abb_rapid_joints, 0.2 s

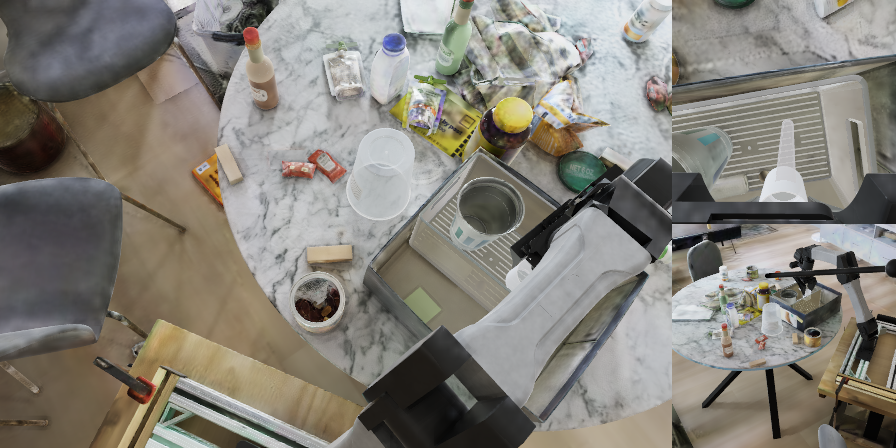R joints -27 128 121 -69 1 3, 399 -199 110, 21 -12 -97, -50 -87 0, 44. Camera 143 -5 749, 32 14 -94, 39 -92 0
MoveAbsJ [-26.6,127.5,120.6,-69.4,0.7,3.1], vmax, fine, tool0;
g_MoveTo 44.1;

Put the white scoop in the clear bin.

MoveAbsJ [-26.7,126.2,114.2,-62.2,0.6,2.5], vmax, fine, tool0;
g_MoveTo 40.7;
